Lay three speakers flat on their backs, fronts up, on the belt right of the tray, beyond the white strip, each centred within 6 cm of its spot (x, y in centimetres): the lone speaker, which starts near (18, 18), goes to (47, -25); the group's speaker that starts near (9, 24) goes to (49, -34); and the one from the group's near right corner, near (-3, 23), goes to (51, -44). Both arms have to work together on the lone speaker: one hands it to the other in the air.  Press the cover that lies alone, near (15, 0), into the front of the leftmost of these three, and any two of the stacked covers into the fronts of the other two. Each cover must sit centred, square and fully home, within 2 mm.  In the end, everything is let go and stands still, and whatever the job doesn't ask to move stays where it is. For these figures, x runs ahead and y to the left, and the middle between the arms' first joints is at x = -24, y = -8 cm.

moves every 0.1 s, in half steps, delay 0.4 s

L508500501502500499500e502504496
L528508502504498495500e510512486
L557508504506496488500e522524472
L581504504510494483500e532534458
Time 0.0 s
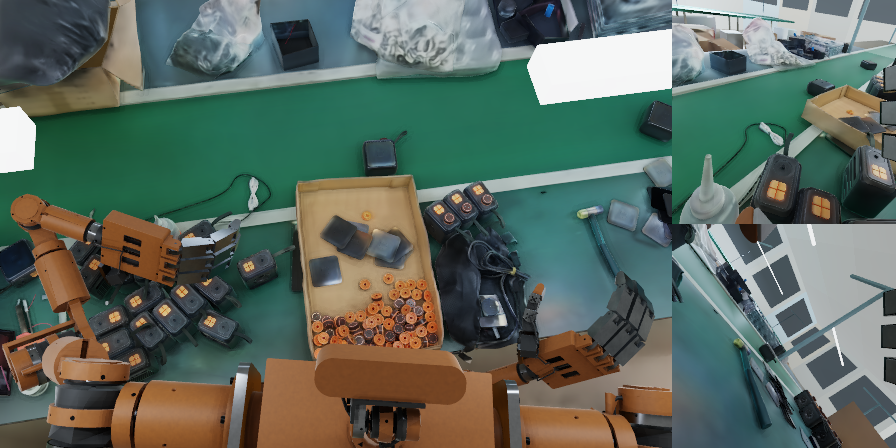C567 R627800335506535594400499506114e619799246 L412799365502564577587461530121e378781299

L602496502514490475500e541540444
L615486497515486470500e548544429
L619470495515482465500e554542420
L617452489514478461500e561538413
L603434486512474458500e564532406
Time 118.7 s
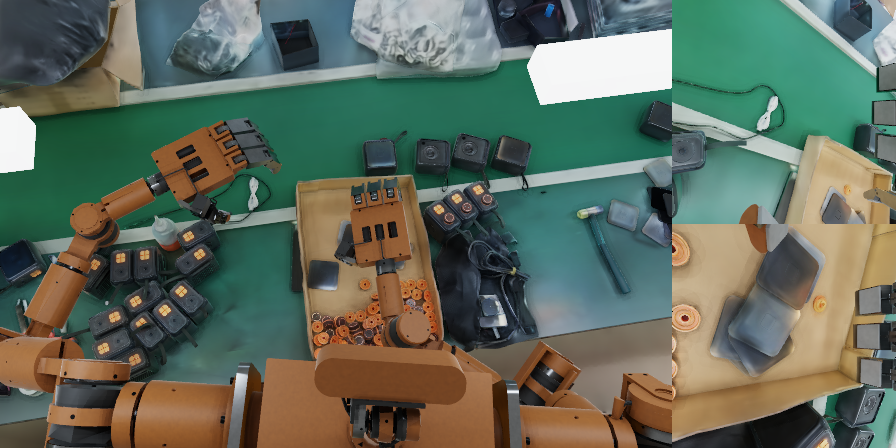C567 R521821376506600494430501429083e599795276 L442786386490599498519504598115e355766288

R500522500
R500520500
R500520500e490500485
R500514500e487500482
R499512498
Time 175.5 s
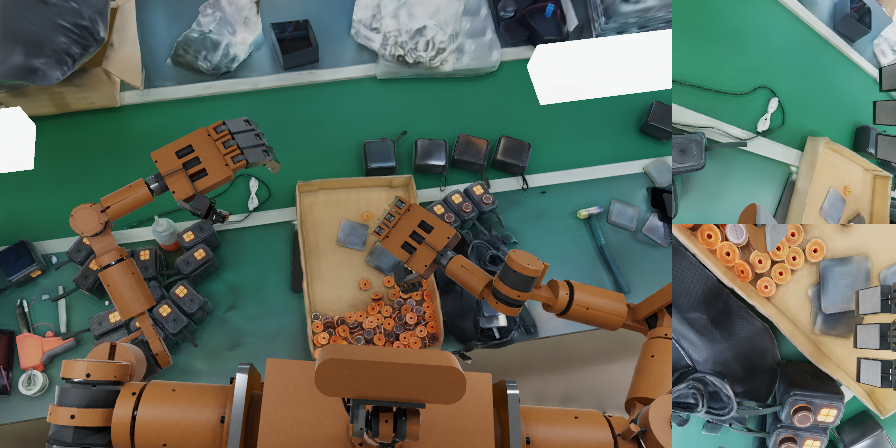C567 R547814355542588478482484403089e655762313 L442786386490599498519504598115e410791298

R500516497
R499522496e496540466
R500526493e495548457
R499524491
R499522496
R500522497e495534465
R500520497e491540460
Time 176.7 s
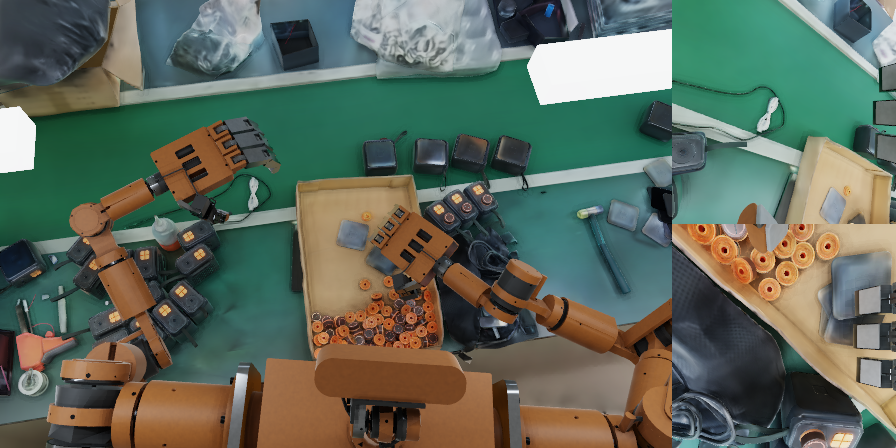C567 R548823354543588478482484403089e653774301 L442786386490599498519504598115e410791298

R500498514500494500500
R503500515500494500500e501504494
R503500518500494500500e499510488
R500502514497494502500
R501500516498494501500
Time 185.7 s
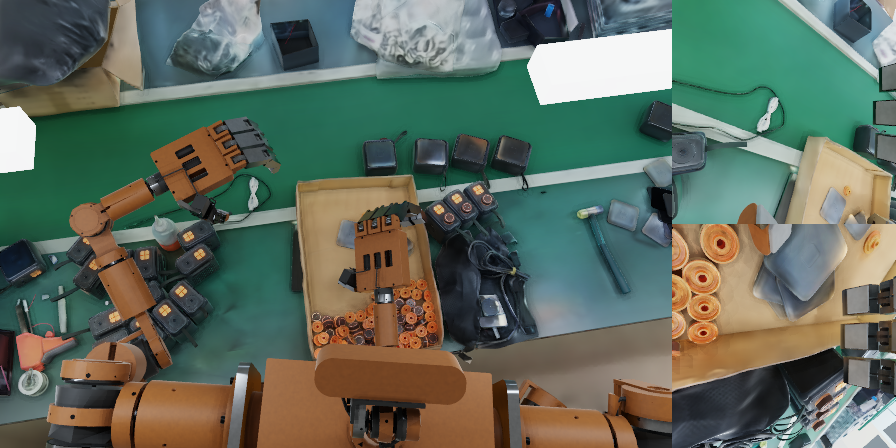C567 R536829369544589505431538438076e592796257 L442786386490599498519504598115e410791298

R499482496
R498482497
R497476500
R497472500e505502507
R497482500e508502511
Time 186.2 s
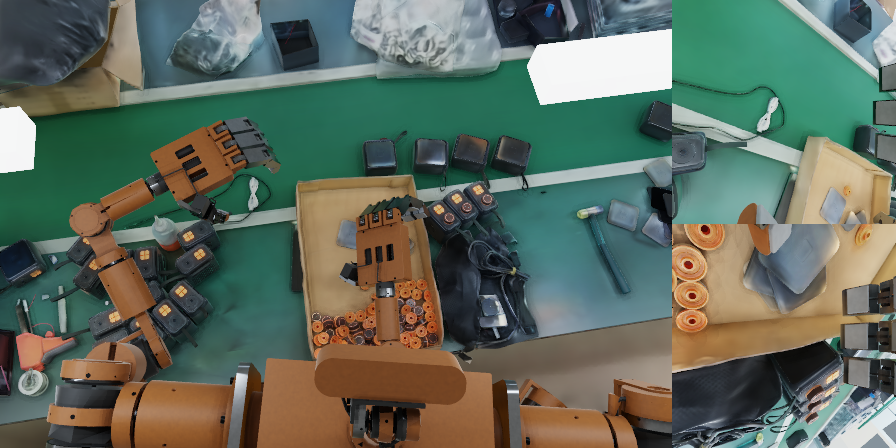C567 R536826370545589505431538438076e592796258 L442786386490599498519504598115e410791298

R496484501500500503508
R496476501498500501508
R493474500
R493476500
R493476500500500500510e503500515
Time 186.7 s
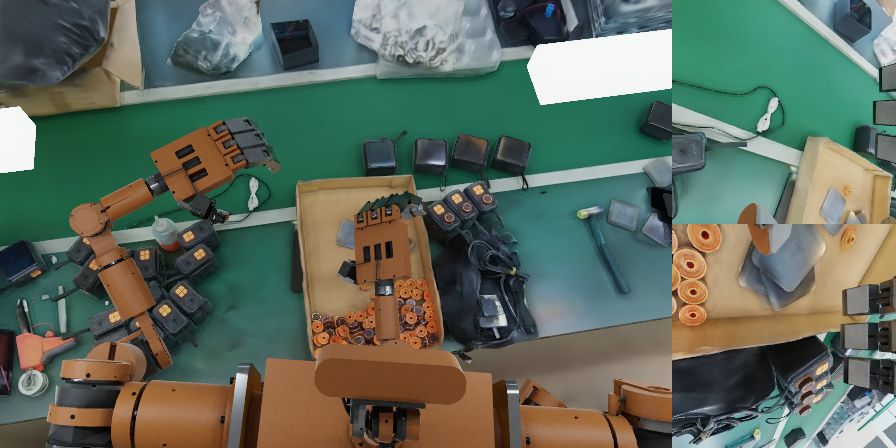C567 R535820370544590505431537437079e592796258 L442786386490599498519504598115e410791298

R493474500500500500510e504500519
R491472501
R493482500
R497490500
R499494498e508502514
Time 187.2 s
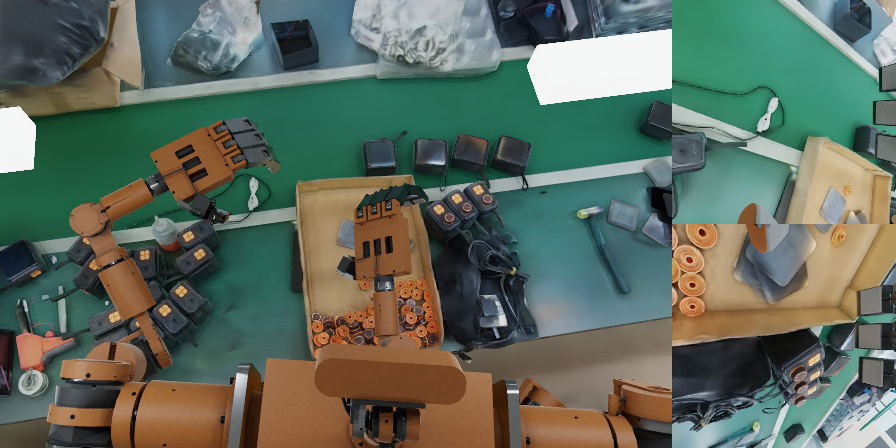C567 R534814370545589504431537437092e591795258 L442786386490599498519504598115e410791298

Re508502514
hold
hold
hold
hold
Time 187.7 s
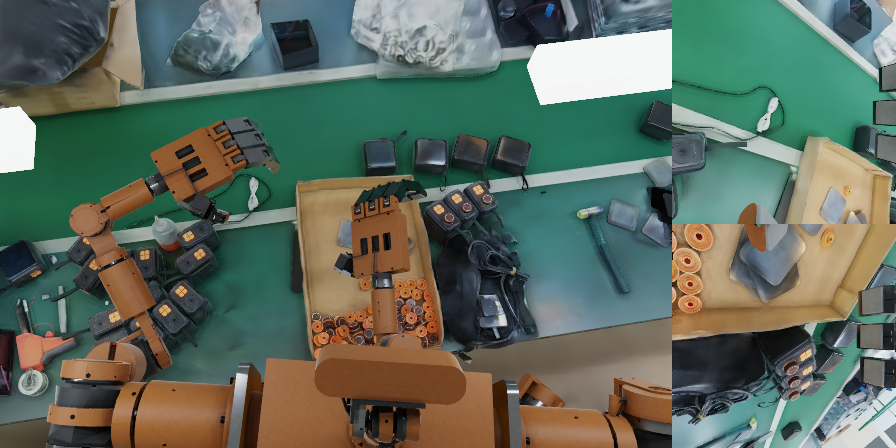C567 R533810370544590504431537437092e590795260 L442786386490599498519504598115e410791298

hold
hold
hold
hold
hold
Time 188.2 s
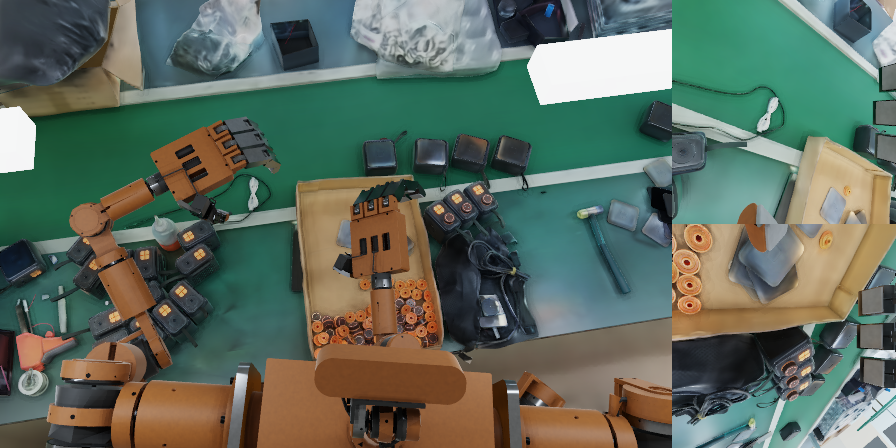C567 R532810370544590504432537437092e591795261 L442786386490599498519504598115e410791298

hold
hold
hold
hold
hold
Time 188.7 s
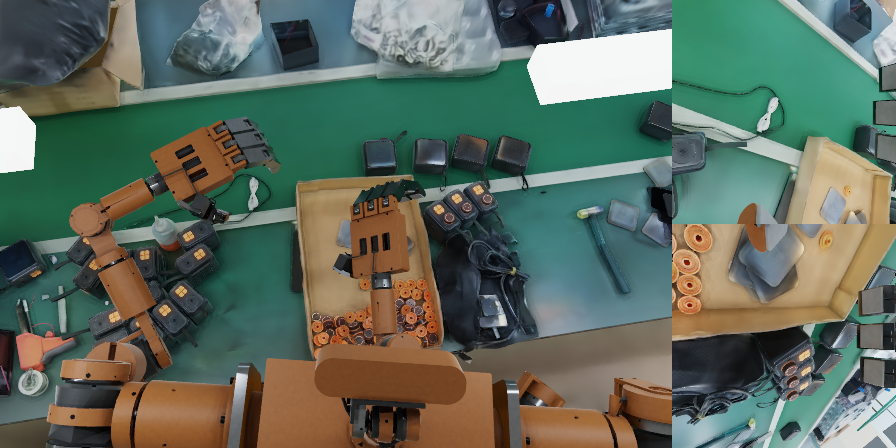C567 R532810370544590504432537437092e591795261 L442786386490599498519504598115e410791298

done
